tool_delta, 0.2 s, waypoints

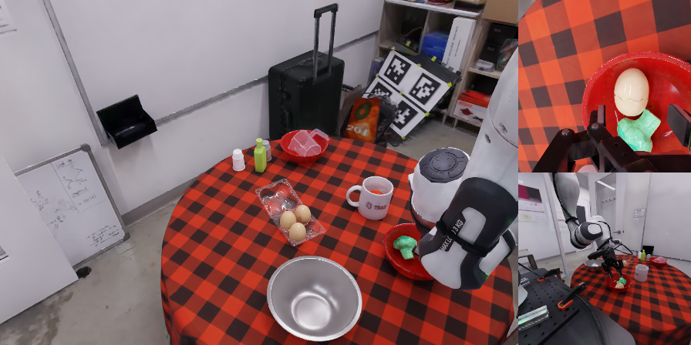R 374 659 524, 30 92 27, -66 40 -63, 63. Camera 750, -3 63 77, 100 4 0

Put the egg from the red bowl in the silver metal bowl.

R493499503500500499500
